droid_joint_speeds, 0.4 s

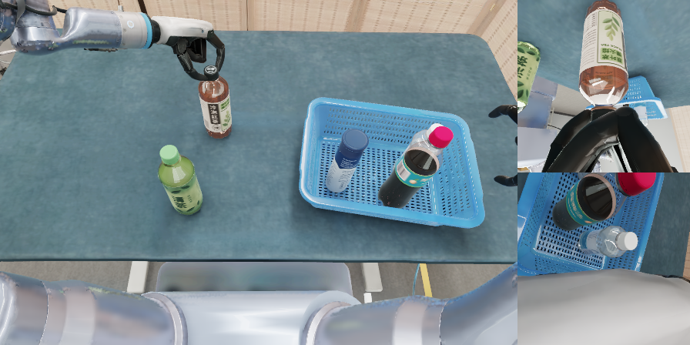R joints 2 -60 1 -97 -94 92 -10, 317 -399 216, 47 32 -83, 83 18 53, 96, tips -16 77 132, -24 158 132, -27 83 82, -42 84 70, -57 82 62. L joints -74 -71 5 -60 110 37 -73, 501 104 181, -43 -56 -70, 80 -60 0, 29, tips 15 98 114, 34 125 133, 32 80 79, 45 82 66, 61 82 59. Camera -12 -8 666, 51 1 -86, 4 -100 1

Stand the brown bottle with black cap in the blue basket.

[0.00, 0.00, 0.00, 0.00, 0.00, 0.00, 0.00, 0.00, 0.000, 0.000, 0.000, 0.000, 0.000, 0.000, 0.000, 0.000, 0.000, 0.000, 0.000, 0.000, 0.000, 0.000, 0.000, 0.00, 0.00, 0.00, 0.00, 0.00, 0.00, 0.00, 1.00, 0.000, 0.000, 0.000, 0.000, 0.000, 0.000, 0.000, 0.000, 0.000, 0.000, 0.000, 0.000, 0.000, 0.000, 0.000]
